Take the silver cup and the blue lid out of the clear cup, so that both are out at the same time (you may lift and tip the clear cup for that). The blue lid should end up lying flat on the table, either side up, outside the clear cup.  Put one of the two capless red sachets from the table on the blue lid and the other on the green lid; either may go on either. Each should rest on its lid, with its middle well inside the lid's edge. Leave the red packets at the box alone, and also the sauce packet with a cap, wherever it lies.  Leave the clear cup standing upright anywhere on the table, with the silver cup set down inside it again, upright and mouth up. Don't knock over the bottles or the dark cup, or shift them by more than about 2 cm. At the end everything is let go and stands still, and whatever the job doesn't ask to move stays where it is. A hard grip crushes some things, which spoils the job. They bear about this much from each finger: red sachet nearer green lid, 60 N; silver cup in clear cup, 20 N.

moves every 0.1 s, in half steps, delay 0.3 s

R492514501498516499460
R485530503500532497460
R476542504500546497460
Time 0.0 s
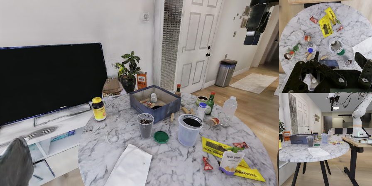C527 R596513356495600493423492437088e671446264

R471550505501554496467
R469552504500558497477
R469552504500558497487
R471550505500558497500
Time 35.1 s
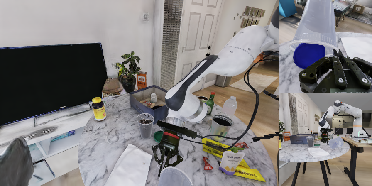C527 R516619309459546421411497545006e621500352

R481470485488498506494
R485470486491498505494
R490478490493500502494
R495490493
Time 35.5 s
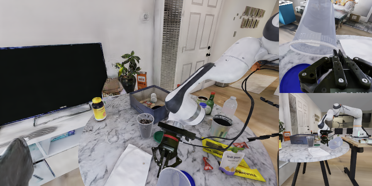C527 R514620309456538419411496546006e623508355

R501498496
hold
R503504500
R503504500
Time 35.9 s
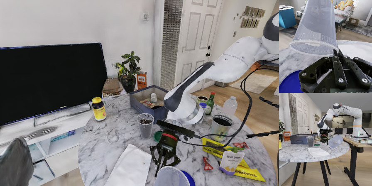C527 R512617307455534417411496546006e623508355

R503504500
R503504500
R503504500
R504504501
R504504501
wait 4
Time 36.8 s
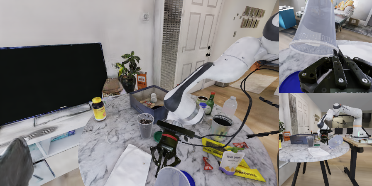C527 R513617307455534417411496546006e623507355

R502486501516498492494
R502474501531498483494
R502462501544498473494
R507450498550500465494
R511444499554500464494
R520444503555500462494
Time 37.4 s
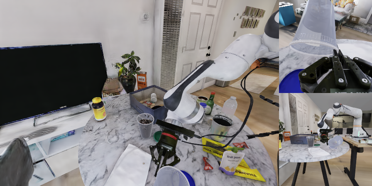C527 R512616308456540419411495546006e622503353

R539450528555502462494
R555456553558502462494
R568460576557502463494
R572462587553502465494
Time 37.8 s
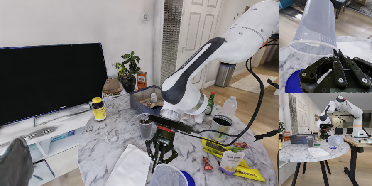C527 R510608307464563431410497544006e616484341

R564474568539504472494
R563476562538502471494
R566478562539502470494
R557488550533502475494
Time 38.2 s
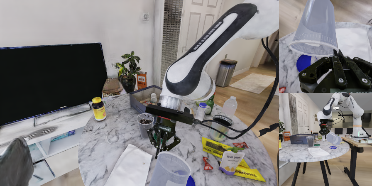C527 R514601317475583450410499544006e615468326

R558482553534502473494
R561478558535502472494
R556486549530502475494
R556482554533502475494
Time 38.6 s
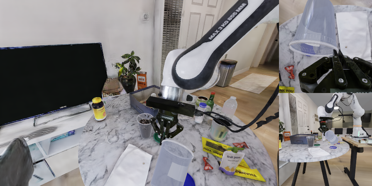C527 R520595327484593466411500545006e616460316

R560482560538502471494
R553490549533500475494
R554490555534500473494
R556492564537500473494
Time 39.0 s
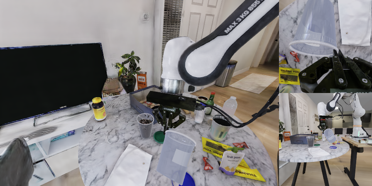C527 R525590336493598482411502545006e618456310

R546502554531502476494
R547506563534502476494
R550512569537502473494
R541516558530500478494
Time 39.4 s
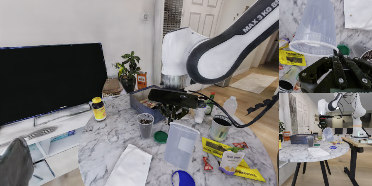C527 R532586345505600500411504546006e619454306

R541522565533500475494
R543526572537500473494
R534528560530500478494
R532536566533498477494
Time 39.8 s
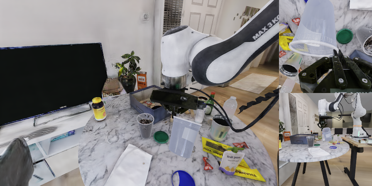C527 R538584354515598516412506548006e619454304

R536540574537498473494
R529540563531498476494
R528542568534498476494
R530542575537498476494
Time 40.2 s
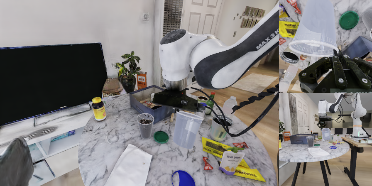C527 R544583363525592531413507550006e618454304

R523538564530498478494
R525544568531496476494
R525544568534496476494e439548516
R523544564532496479494e440548514
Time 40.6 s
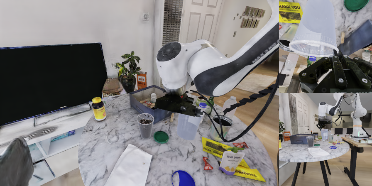C527 R550584373535582546415507552006e614457305

R513560545524496483494
R504570531515494487494
R498572522510494490494
R499570517507494491494
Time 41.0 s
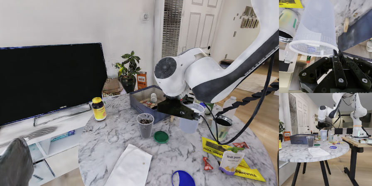C527 R555585382542571557416507554006e609460306

R499566514506494492494
R497556513505494494494
R497554510505494494494
R497554508502494494494
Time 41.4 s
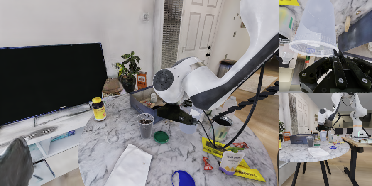C527 R556590384544567560416507554006e605463307

R498556506502494494494
R498558506502494494494
R498554506502494494494
R498548506501492496494
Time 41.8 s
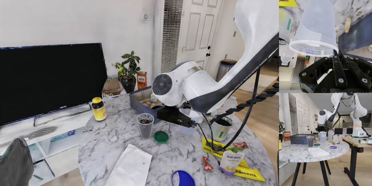C527 R556593385545566560416507554006e603465308

R498542506502492497494
R496540505502492497494
R498540503501492496494
R498540503501492496494
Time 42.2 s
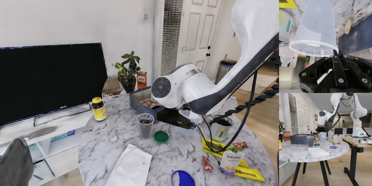C527 R556595385546565560417508555006e602467309

R499538502500494497494
R496530499
R493518499
R494506501
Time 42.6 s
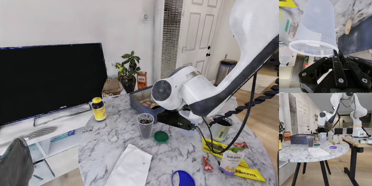C527 R556597386546564562416509553006e601468309

R498506496
R500506497
R500506497
R500506497
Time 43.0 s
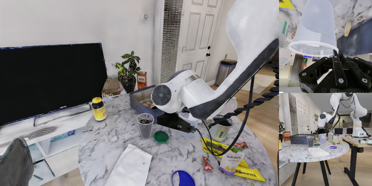C527 R556599386545563563415509552006e600469310

R501506496
R501504496499500502526
R501504496499500502526
R501504496499500502524
R506498499500502500515
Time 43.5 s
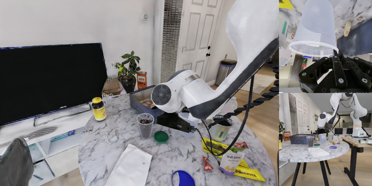C527 R555599386545564563415509552007e600469310

R504452498501502498516
R499412494501502498510
R524400483492502507507
R553400468480502512500
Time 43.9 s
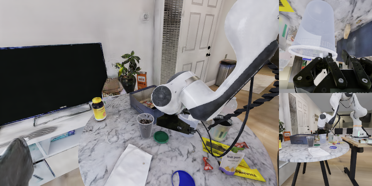C527 R555601385544565562415508552033e600469310

R566422465479502511500
R588448459472502516500
R600470454467502520500
R593484453467500520500
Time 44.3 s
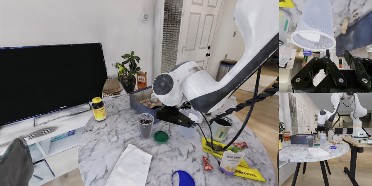C527 R555592385542568560415506552041e605464309

R599486451466500521500
R601484449464500523500
R589482451468500521500
R594480452470502522500
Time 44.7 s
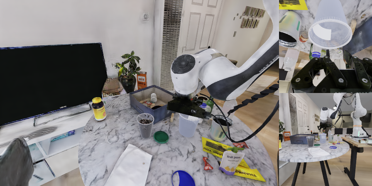C527 R566589382535579550415504553041e618455306

R597480451467502525500
R586482455470500522500
R591482455469500524500
R593482453467500525500
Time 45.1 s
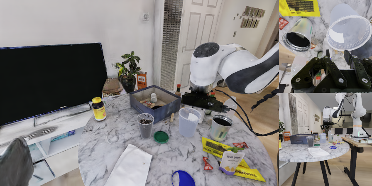C527 R577589377526589536416503553041e629450303

R581484455471500523500
R584488454471500523500
R583492453470500525500
R576494455471500523500
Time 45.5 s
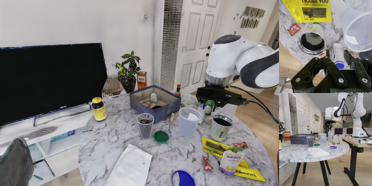C527 R590589373516596521416503555041e638446299

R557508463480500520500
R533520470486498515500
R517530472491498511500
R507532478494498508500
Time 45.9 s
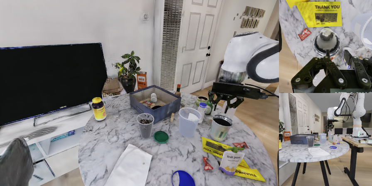C527 R601590369507600506417502556041e645444296

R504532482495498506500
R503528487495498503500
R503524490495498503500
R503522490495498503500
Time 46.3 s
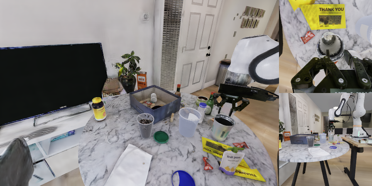C527 R605593367502600503417500556041e646444296

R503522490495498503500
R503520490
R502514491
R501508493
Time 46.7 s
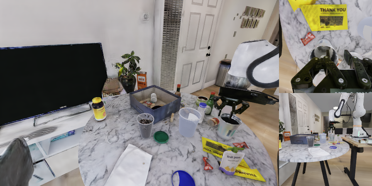C527 R606597366501600502417500556041e643445299

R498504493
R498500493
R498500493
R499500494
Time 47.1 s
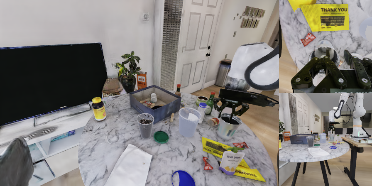C527 R606599366501600501417501556041e642446300

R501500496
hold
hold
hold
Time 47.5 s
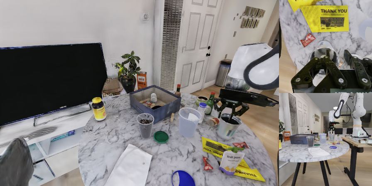C527 R606599365500600500416500555041e642446300

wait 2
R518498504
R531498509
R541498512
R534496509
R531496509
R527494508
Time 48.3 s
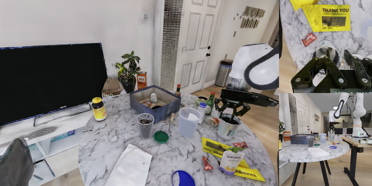C527 R608600366501600499416501555041e642446301

R525494507
R525492507
R525492507
R525492507
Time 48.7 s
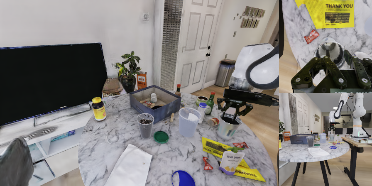C527 R612600367501600499416501555041e643446301

R525492507
R519492505
R513492503
R507492501
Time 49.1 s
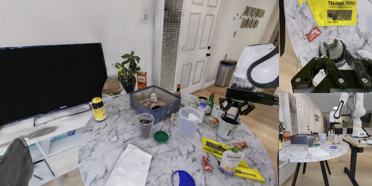C527 R615600368501600499416501555041e644446301

R506492502
R504494501
R503494500
hold
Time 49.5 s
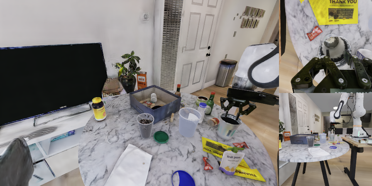C527 R617600368501600499417501555041e644445301

hold
hold
hold
hold
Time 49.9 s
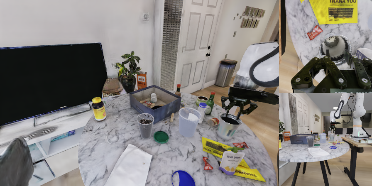C527 R617599368500600500417500555041e645445300

hold
hold
hold
hold
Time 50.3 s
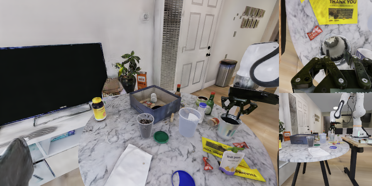C527 R617599368500600500416500555041e645445300

R499508502
R499514502
R499516502
R500520503
R498524503
R498524503
R498526503
